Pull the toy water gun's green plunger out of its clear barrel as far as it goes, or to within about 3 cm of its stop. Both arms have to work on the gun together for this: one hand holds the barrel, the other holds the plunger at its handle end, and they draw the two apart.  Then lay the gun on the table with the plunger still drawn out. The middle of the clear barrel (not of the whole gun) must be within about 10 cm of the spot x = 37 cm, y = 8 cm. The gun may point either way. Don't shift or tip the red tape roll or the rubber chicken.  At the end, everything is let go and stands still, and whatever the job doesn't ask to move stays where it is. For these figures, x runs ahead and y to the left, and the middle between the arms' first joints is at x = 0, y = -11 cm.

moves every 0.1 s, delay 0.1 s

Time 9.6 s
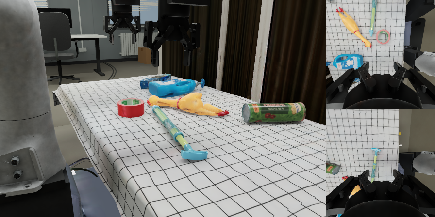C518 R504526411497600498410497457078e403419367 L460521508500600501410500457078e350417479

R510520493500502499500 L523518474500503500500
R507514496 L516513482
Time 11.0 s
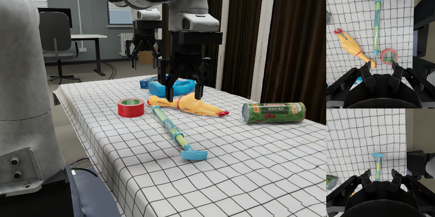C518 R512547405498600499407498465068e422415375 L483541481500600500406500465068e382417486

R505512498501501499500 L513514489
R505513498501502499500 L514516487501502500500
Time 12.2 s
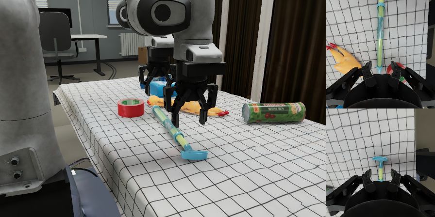C518 R516562403500600500405500469063e438416381 L494560468500600500405500470062e405425491

R501505500 L503508499
R501503500 L502504499
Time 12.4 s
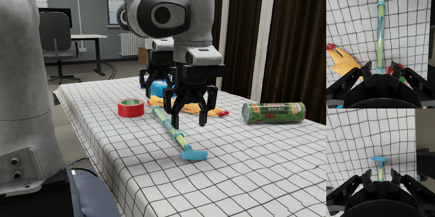C518 R516563403500600500405500469063e439417382 L495562468500600500405500470062e407426491

R500504500 L501504499500501500500
R501504501500501500500 L501506500
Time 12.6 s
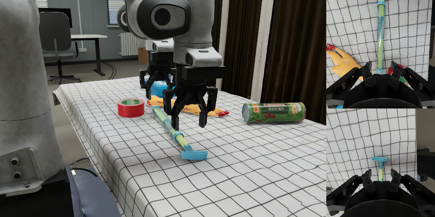C518 R516563403500600500405500469063e440417382 L495563468500600500405500470062e408426491

R501504501 L501507500
R501502501 L501504500
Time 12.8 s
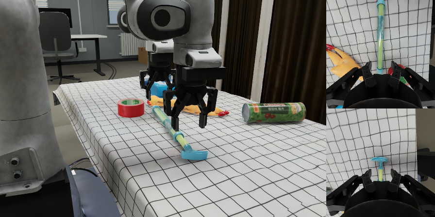C518 R516564403500600500405500470063e440417382 L495564468500600500404500470062e408427491

hold
hold
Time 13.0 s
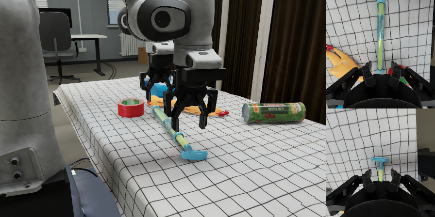C518 R516564403500600500405500470063e441417382 L495565468500600500404500471062e409427491

hold
hold
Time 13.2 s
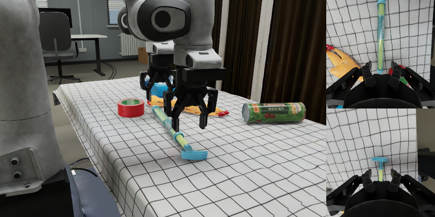C518 R516564403500600500405500470063e441417383 L495564468500600500404500471062e409427491

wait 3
R500511499 L503510498
R500521498 L505519497
R500519498 L505518497
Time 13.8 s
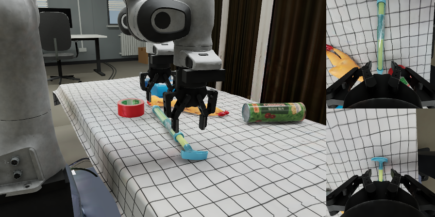C518 R516567403499600500405499470063e443417383 L496566468500600501404500471062e410428491

R501515499500501500500 L503515499500501500500
R502510501 L502510501
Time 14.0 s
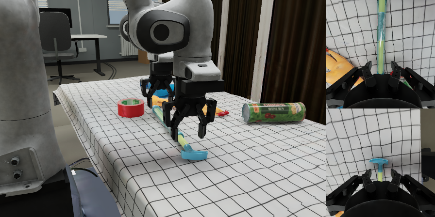C518 R515571402499600500404499471063e448419385 L496571467499600500404499471062e414430491

R501514500 L501514499
R501514500 L501514499
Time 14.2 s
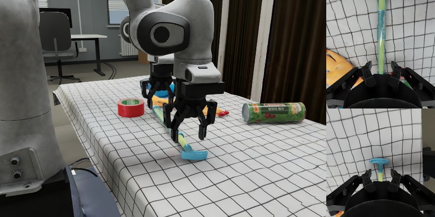C518 R515573403499600500404499471063e450420386 L496572467499600501404499471062e415431491

R501507500 L501507500
R501504500 L501504500
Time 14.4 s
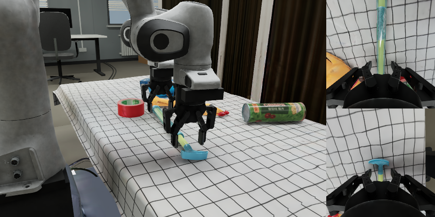C518 R516576403499600500404499471063e452421387 L496575467499600501404499471062e417432492

R500506500 L501506499
R501508499 L501509499
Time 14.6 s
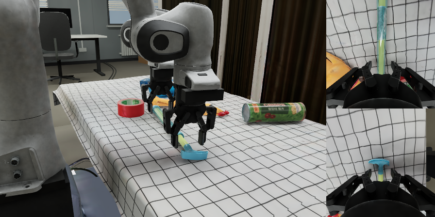C518 R515576403499600500404499471063e453421388 L496576467499600501404499471062e417433492

R501508499 L501509499499501499500
R502506499 L501506500
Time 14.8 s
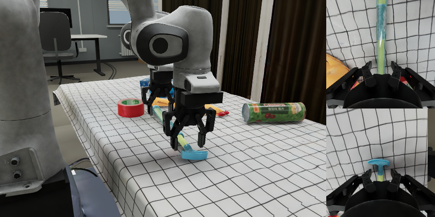C518 R515578403499600500404499471063e455422389 L496577467499600501404500472062e418433492

R501505499 L500504500
R501503500501501499460 L500503500500500500460
